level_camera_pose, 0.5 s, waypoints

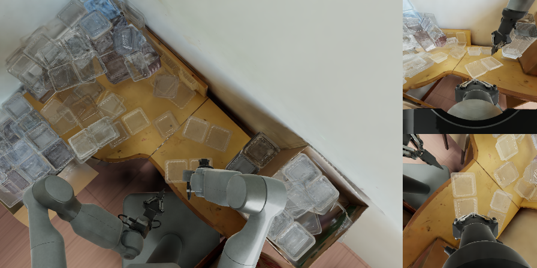R 16 1413 67, 0 98 21, 1 -21 98, 0. L -154 1421 -35, 34 63 70, 90 0 -44, 0. Camera 1479, 0 99 14, 100 0 0
R504853267500598521501479598000 L462855241534563570590500456000

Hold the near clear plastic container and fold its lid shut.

R504855266500598520499480598000 L463856241535562570589500455000
